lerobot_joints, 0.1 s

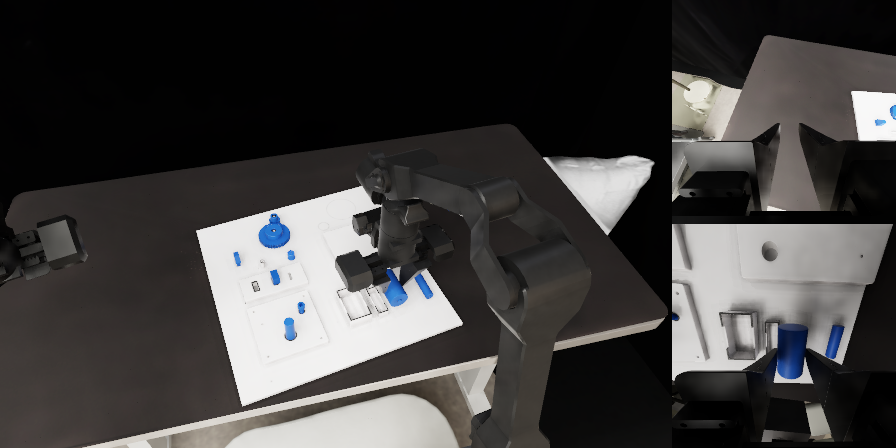R joints 8 105 75 -60 0 -2, 327 -207 55, -1 0 -100, 17 -99 0, 30. L joints 10 82 74 -45 -1 -2, 370 318 201, 58 12 -81, 21 -98 1, 22. Camera -122 -4 708, 67 -16 -72, -23 -97 0
{"right_j1.pos": 7.6, "right_j2.pos": 105.4, "right_j3.pos": 75.2, "right_j4.pos": -60.3, "right_j5.pos": 0.1, "right_j6.pos": -2.3, "right_grip.pos": 35, "left_j1.pos": 10.1, "left_j2.pos": 82.3, "left_j3.pos": 73.6, "left_j4.pos": -45.3, "left_j5.pos": -0.9, "left_j6.pos": -2.1, "left_grip.pos": 25}

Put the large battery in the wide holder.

{"right_j1.pos": 7.9, "right_j2.pos": 105.5, "right_j3.pos": 75.2, "right_j4.pos": -60.3, "right_j5.pos": 0.1, "right_j6.pos": -2.0, "right_grip.pos": 26, "left_j1.pos": 10.1, "left_j2.pos": 82.3, "left_j3.pos": 73.6, "left_j4.pos": -45.3, "left_j5.pos": -0.9, "left_j6.pos": -2.1, "left_grip.pos": 26}
